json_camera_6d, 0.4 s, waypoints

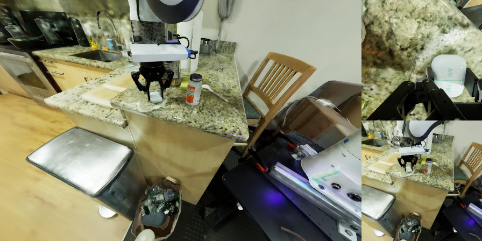R -97 -92 433, -6 74 67, -93 20 -31, 45. Camera 240, 6 -75 -66
{"arm": {"position": [-0.097, -0.092, 0.433], "rotation": [0.362, 0.639, -0.678, -0.930, 0.198, -0.310], "gripper": 0.045}}

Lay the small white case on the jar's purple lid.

{"arm": {"position": [-0.083, -0.215, 0.351], "rotation": [0.363, 0.639, -0.679, -0.930, 0.197, -0.312], "gripper": 0.005}}
